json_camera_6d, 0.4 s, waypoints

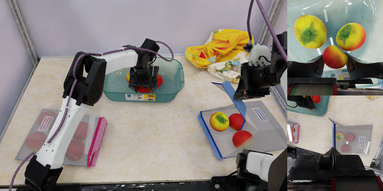R 294 -1 761, -30 12 95, 95 3 30, 4. L 4 -26 1068, 11 32 94, 99 6 -14, 68. Camera 750, 0 -72 -69
{"right": {"position": [0.294, -0.001, 0.761], "rotation": [-0.004, -0.992, 0.127, 0.954, 0.034, 0.297], "gripper": 0.004}, "left": {"position": [0.004, -0.026, 1.068], "rotation": [0.100, -0.947, 0.305, 0.989, 0.060, -0.136], "gripper": 0.068}}

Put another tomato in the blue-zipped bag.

{"right": {"position": [0.294, -0.001, 0.761], "rotation": [-0.004, -0.992, 0.127, 0.954, 0.034, 0.296], "gripper": 0.000}, "left": {"position": [0.005, -0.028, 1.066], "rotation": [0.100, -0.948, 0.304, 0.989, 0.061, -0.136], "gripper": 0.028}}
